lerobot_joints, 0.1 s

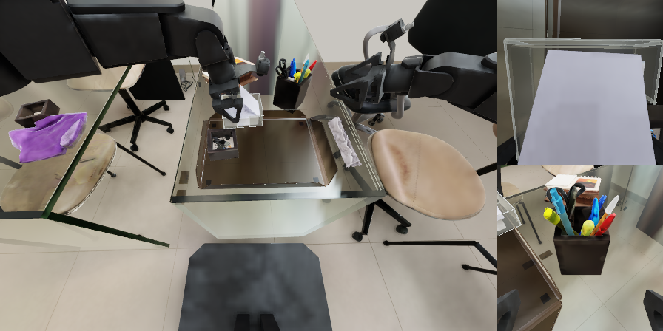R joints -64 60 73 -91 -74 24 19, 625 -220 131, 54 72 -44, 80 -60 0, 99. L joints 87 -28 -98 84 84 -27 -68, 585 64 87, 2 -20 -98, -99 -10 0, 89. Torso joints 140. Base. Camera 222 24 396, 50 0 -86, 0 -100 0
{"right_j1.pos": -63.6, "right_j2.pos": 60.2, "right_j3.pos": 73.2, "right_j4.pos": -90.8, "right_j5.pos": -74.2, "right_j6.pos": 23.7, "right_j7.pos": 19.2, "right_grip.pos": 99, "left_j1.pos": 87.2, "left_j2.pos": -27.5, "left_j3.pos": -97.5, "left_j4.pos": 83.5, "left_j5.pos": 83.8, "left_j6.pos": -27.5, "left_j7.pos": -68.1, "left_grip.pos": 89, "t1.pos": 140.0, "forward.pos": 0.0, "left.pos": 0.0, "turn_left.pos": 0.0}

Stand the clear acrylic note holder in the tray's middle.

{"right_j1.pos": -63.6, "right_j2.pos": 60.2, "right_j3.pos": 73.2, "right_j4.pos": -90.8, "right_j5.pos": -74.2, "right_j6.pos": 23.7, "right_j7.pos": 19.2, "right_grip.pos": 100, "left_j1.pos": 86.9, "left_j2.pos": -27.8, "left_j3.pos": -97.5, "left_j4.pos": 89.8, "left_j5.pos": 83.6, "left_j6.pos": -22.9, "left_j7.pos": -68.6, "left_grip.pos": 47, "t1.pos": 140.0, "forward.pos": 0.0, "left.pos": 0.0, "turn_left.pos": 0.0}
